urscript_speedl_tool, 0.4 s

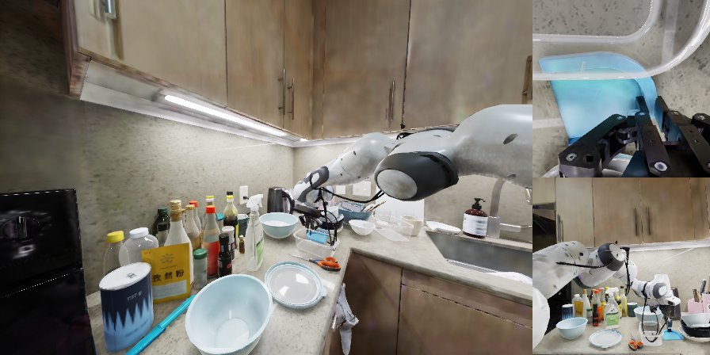R 244 373 821, -2 99 15, -78 -11 61, 14. Camera 391, 0 7 100, 100 0 0

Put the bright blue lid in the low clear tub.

speedl(in_tool([-0.004, -0.066, -0.011, 0.01, -0.01, 0.13]), a=5)
rq_move(255)
